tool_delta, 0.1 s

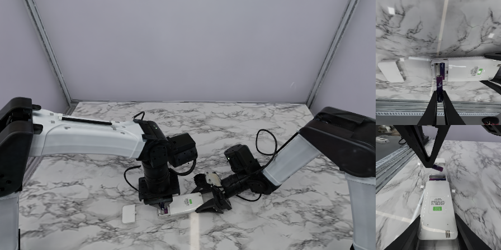R 34 625 373, -87 47 -17, -19 1 98, 54. L -67 579 337, 4 100 -4, 99 -3 17, 9. Camera 638, 1 65 76, 100 -1 0

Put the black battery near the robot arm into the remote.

R506503499499501498459 L495495507505506496494
